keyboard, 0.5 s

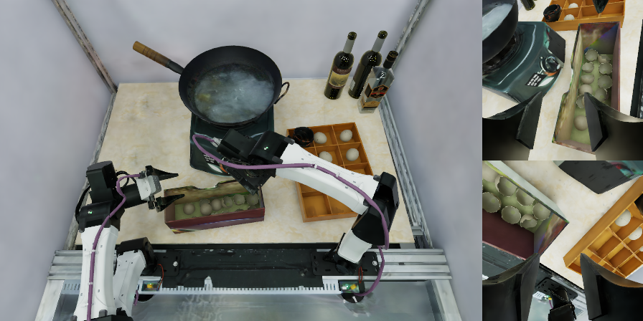R 21 765 360, -11 92 38, 67 -21 71, 52. L -209 749 334, 89 21 40, 34 26 -90, 57. Camera 959, -3 88 48, 100 4 0

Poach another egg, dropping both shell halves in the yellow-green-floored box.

R> d65 f9 w29 k2 e14 j2 x1 L> d16 r24 w48 i2 e3 l2
